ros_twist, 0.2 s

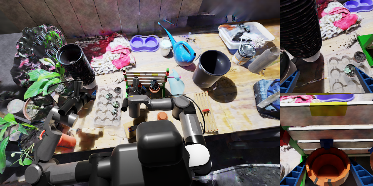R 512 24 112, 77 -9 -64, -11 -99 0, 77. L 455 340 237, 78 -17 -60, -23 -97 -2, 101. Camera 19 30 1137, 39 -2 -92, -9 -100 -2

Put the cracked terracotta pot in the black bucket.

right_twist: {linear: {x: -0.008, y: 0.003, z: -0.020}, angular: {x: 0.02, y: 0.22, z: 0.00}}
right_gripper: {position: 0.036}
left_twist: {linear: {x: 0.000, y: 0.000, z: 0.000}, angular: {x: 0.00, y: 0.00, z: 0.00}}
left_gripper: {position: 0.101}
